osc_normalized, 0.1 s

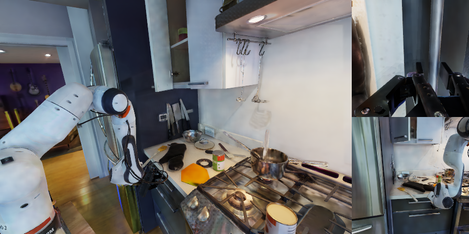R 582 44 -72, 81 -29 -50, -47 19 -86, 30. Camera 20 -579 555, 75 62 -23, 62 -78 -8

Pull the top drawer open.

[-0.006, 0.000, -0.004, 0.002, -0.002, 0.003, 1.00]
